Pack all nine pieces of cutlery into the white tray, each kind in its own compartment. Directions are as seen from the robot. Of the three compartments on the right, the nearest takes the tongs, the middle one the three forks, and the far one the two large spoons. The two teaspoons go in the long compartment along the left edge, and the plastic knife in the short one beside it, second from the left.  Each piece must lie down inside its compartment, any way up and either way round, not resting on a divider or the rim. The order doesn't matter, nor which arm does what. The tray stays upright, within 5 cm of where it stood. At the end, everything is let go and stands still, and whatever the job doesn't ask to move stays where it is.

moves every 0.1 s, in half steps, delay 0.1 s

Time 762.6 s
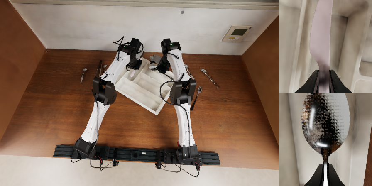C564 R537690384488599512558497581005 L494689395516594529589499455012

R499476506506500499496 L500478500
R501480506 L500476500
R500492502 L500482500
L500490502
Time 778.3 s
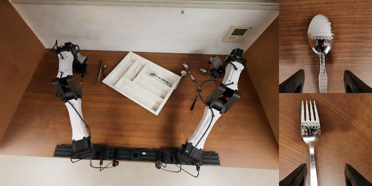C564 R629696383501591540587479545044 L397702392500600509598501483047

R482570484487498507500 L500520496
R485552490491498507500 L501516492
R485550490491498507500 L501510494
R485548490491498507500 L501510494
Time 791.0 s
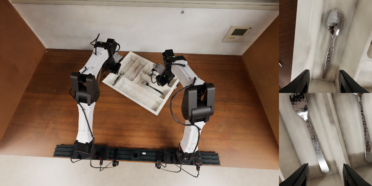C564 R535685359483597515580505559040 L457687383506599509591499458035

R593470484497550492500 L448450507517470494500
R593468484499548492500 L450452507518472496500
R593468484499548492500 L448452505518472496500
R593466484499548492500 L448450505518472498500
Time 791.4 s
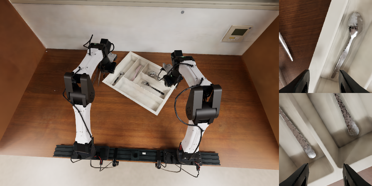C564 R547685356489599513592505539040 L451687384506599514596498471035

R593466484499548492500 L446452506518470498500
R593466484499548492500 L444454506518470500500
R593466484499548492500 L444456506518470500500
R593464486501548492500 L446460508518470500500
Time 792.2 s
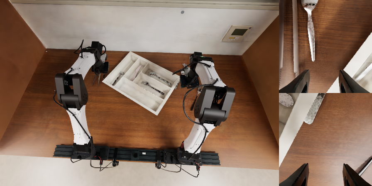C564 R571684349496600505600504494040 L439689386503597525600498495035

R594476496499548494500 L481482506506494501500
R594486494495546494500 L482480504506496501500
R590488493495546494500 L482480504506496501500
R568486499499534494500 L482480504506496501500
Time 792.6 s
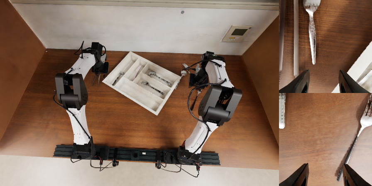C564 R582683347497600503596504471040 L439690386503596527600498496035

R562486498499530494500 L482478502506496501500
R558488496500528496500 L484478504506496501500
R560492496500528496500 L490476503504498502500
R554492496500524496500 L496476504
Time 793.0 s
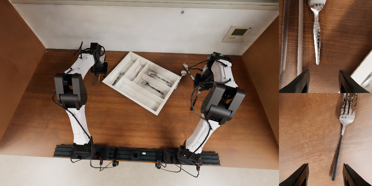C564 R589684346497600500590503457040 L437691386502596527600499498035

R538496500501516494500 L500478504
R526498501503510494500 L500484502
R520502500501506494500 L500490502
R519508494502504496500 L500496502
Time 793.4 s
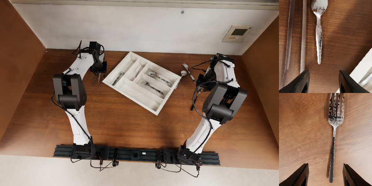C564 R592685346497600500587503451040 L437688386502596528600499498035

R517512488500504496500
R517514486498504496500 L500498504
R517508490500504496500 L500496504
R519500492500504496500 L502498504
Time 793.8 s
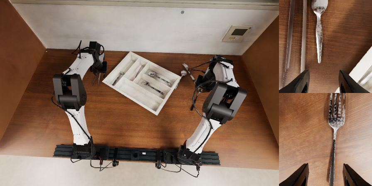C564 R592688345497600500587503451040 L437688386502596528600499498035

R517496490500504496500
R517494492500504496500
R519494492500504496500
R519494492500504496500
R517494494500504496500
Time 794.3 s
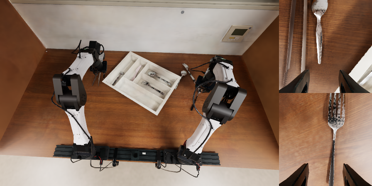C564 R593688345497600500587503451040 L437687387502596529600499498035

R512494497
R506494499
R502494500
R502494500
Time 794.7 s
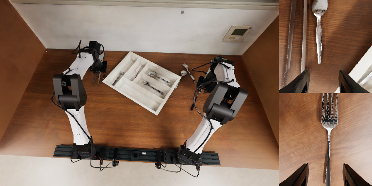C564 R594688344498600500586501450040 L437687387502596529600499498035

R500494500
R500494500
R500494500
R500494502
R500494502
R500494502
R500494502
R500494502
R500496502
R500496502
R500496502
R500496502
R500496502
R500496502
R500496502
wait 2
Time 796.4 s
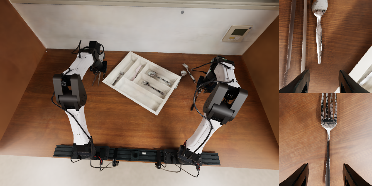C564 R595688344499600500586501449040 L437687387502596529600499498035

hold
R497528492 L494532505498500500494
R494550484500502500500 L489554509496502500494
R489562473 L489568509494502501500
R487566467492502503500 L486574501492502501500
R489558471494502503500 L488564501494504501500
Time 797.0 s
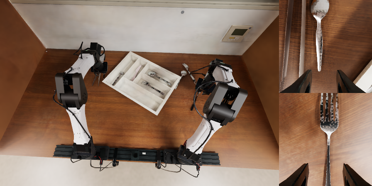C564 R594694344500600502586501449040 L436693389501596529600499499030

R489548475 L492556497494504501500
R492538477 L493554491492506501500
R492528481 L495548486492504501500
R494526484 L494546484492504501500
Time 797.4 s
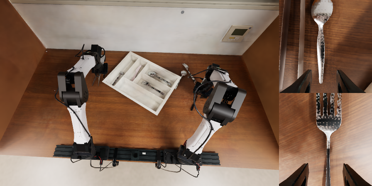C564 R593700341499600501586501449040 L436698391501596529600499498030

R495526486 L494544484492504501500
R495530486 L494548484492504501500
R494532484 L494550484492504499500
R494534484 L494550483492504499500
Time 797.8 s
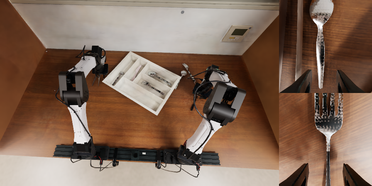C564 R593702341500600502586501448040 L435700392501596529600499498030

R494532484 L494544483492504501500
R494528484494500503500 L496536480492504501500
R494526484494500503500 L496530482494504501500
R494526483492500503500 L496530482494504501500
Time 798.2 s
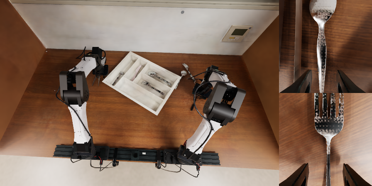C564 R593703341500600503586501448040 L435703391501596529600499498030

R494524483492500503500 L496528482494504501500
R494524484492500503500 L496526484494504501500
R495522486494500503500 L497520486494502499500
R497518490 L501516488
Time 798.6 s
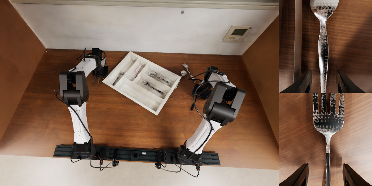C564 R593704340500600502586501448040 L434704391501596528600500498029

R497516492 L503514492
R498512496 L503512494
R498512496 L505512493
R498508498 L505510493
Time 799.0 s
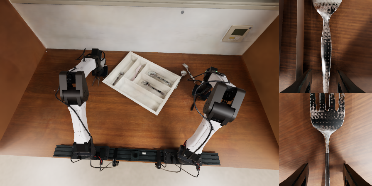C564 R593705340499600501586501448040 L434705390501596527600500497029

R498508496 L503510494
R498508498 L503510494
R498508498 L503510494
R498508498498500500460 L503510494498500500470
R498508498498500500460 L503510494498500500470
R499508494496500500486 L505510493498500496491
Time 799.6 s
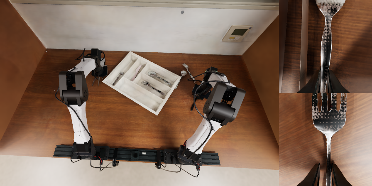C564 R592705340499600502586502448010 L433705390500596527600501498009

R499508494 L507510493496502496491
R499508494 L507510493498502498491
R501508494 L508510495
R502478500 L508478499
R504446504 L508448503
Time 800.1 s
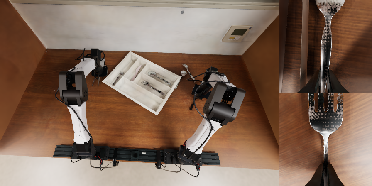C564 R592705340499600501586502448005 L433705390500596527600501498009

R507406511 L507406509
R513376527510500495496 L504370524508500499491
R501380532513488493496 L508370539518506500491
R489386533517474492496 L513382547524510500491
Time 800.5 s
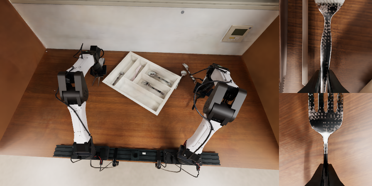C564 R591695338495600493586501448005 L433698386501599517600499497009

R465406536517462492496 L522404538520516500491
R446420538516454494496 L532410537520518500491
R426436540514448495496 L542420540522520502491
R422444538516448496496 L548434535518520502491
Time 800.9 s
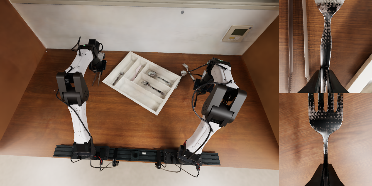C564 R587687339497600494592501461005 L436689389503598520600499491009

R423448536516450496496 L549444531516520500491
R425450532516450496496 L548448533516520500491
R423454530514450499496 L546446533518520500491
R422458528512450499496 L548446533518520500491
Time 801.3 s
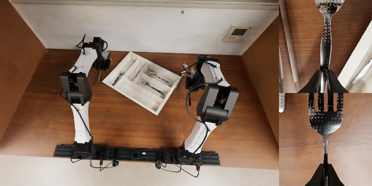C564 R575686343498600495599502484005 L443687390505598521598499480009

R420458528512452499496 L550448533518520500491
R418458529512450499496 L550450533518520500492
R419458531512450499496 L549450531516520500491
R421460532514450501496 L549450531516520498491
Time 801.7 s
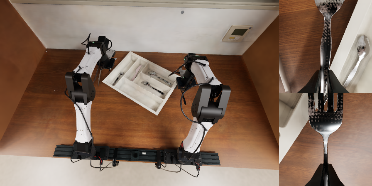C564 R563685345498600495600502507005 L450687392508597521596499470009

R421464532512452501496 L550448533518520498491
R421470530510452501496 L551450531518520498491
R417472531508450501496 L551450529518520498491
R416482527506450501496 L551450529518520498491
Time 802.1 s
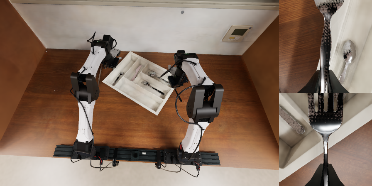C564 R552683349498600498595502530005 L457687395510597521592499461009

R416486527504450502496 L551450529518520498491
R416484527504450502496 L551450529518520498491
R414482527506450501496 L553452529520520496492
R414482525506450501496 L553454529522518496492
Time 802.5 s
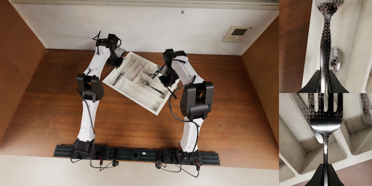C564 R540683352499600497586503551005 L464687396513597521588499452009

R414482523506450501496 L551456525524518496492
R416484523506450501496 L549458525524518496492
R440484518506464501496 L536458516520514496492
R446488518504466502496 L522466514514510497492
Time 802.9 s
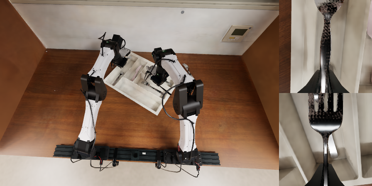C564 R529683354499600497573503569005 L471689399516596524583500444009

R449490515504468502496 L511474511508504499492
R448492517506468503496 L509476513508502499492
R453492511504472502496 L510478515510502499492
R465494508504480502496 L510468515512502499492
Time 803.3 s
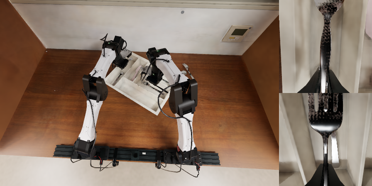C564 R523684356499600497563503577005 L472693398516596521582499442009

R475500507504488504496 L510456517514502499492
R481504506504490502496 L510456517514502497492
R482508502504492502496 L510456517514500497492
R485514495500492502496 L508454517514500497492
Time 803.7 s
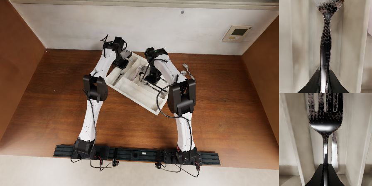C564 R521685358499600498560502580005 L472694398516596521581499442009

R485516493498492500496 L508454517514500499492
R485508495500492502496 L508454517514500499492
R485506495500492502496 L507464511510500499492
R485504493500492500496 L502478504
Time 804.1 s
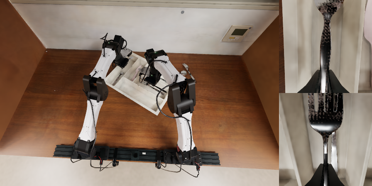C564 R521688358499600498560502580005 L473690400517595525581500442009

R485498495500492500496 L500486502
R485498495500494502496 L498490500
R485496495500494502496 L496494502
R485496495500494502496 L496502500
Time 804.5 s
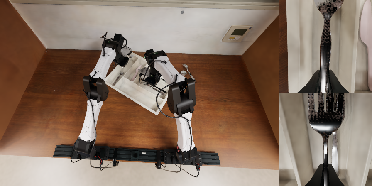C564 R521688357499600498559502580005 L473688400518595526581501442009

R490496497 L498502500
R494498499 L498506498
L500506498
L500506498
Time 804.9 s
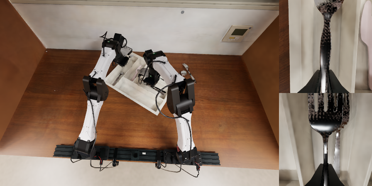C564 R520688357499600498557502582005 L473687400517595527581502442009

L500506498
L500506498
L500506498
hold
hold
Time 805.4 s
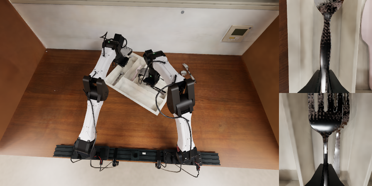C564 R520688357499600498557502582005 L473688400517595526581501442009

hold
hold
R496526496 L504526498496500500492
R493556495 L506558495492500501492
R495548488 L505554493490500501492
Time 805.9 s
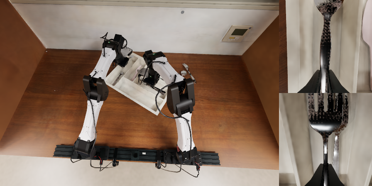C564 R520691358499600499557501582005 L473690401517595526581501442009

R497542490 L503554492490500503492
R498544496 L504558496492500503492
R500546496 L504560498492500501492
R501542492 L501564492490500503492
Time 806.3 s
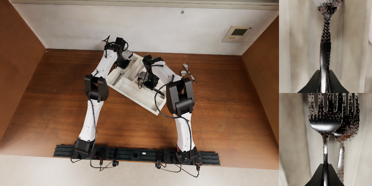C564 R519698357498600500557501582005 L474696401516596524581501442009

R499530494496502498517 L499552492492500501514
R501524492494502499517 L499536492494500501514
R501520494496502498512 L499522492494500501511
R499518494 L500510496
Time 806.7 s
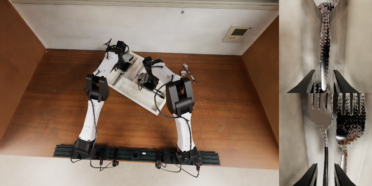C564 R519700357498600500557501582020 L474702400516596521581500441021

R499518494 L502508498
R499516494 L500508498
R498488500 L502480504502500500500
R497456506 L503452510506500497500
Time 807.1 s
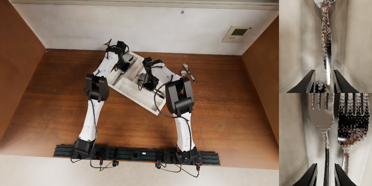C564 R519702356499600499557501582020 L473702399515597521581499441022

R495418515 L505422514514500495500
R491392527508500503500 L505404514517500494500
R499398528510516503523 L499406506516494494537
R507412531513532505523 L493392509517490494537
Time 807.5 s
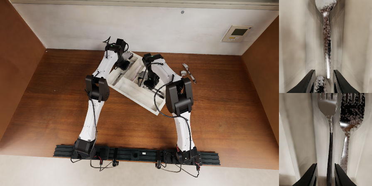C564 R519692355500600494558504582027 L473698400516596522581500442032

R527434531511546505511 L479388508518486496517
R542446534509552505500 L464402506514484499500
R558456538509556507500 L450424501508484499500
R567466541509558507500 L441440498504482502500
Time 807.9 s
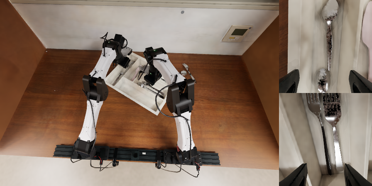C564 R521684358499600497571503570043 L473688400516595527584501445059

R568476537507558505500 L430452499500482502500
R564478538507558505500 L426454500500480502500
R564482538507556505500 L430450505504482502500
R564486536507556505500 L432450507506482501500
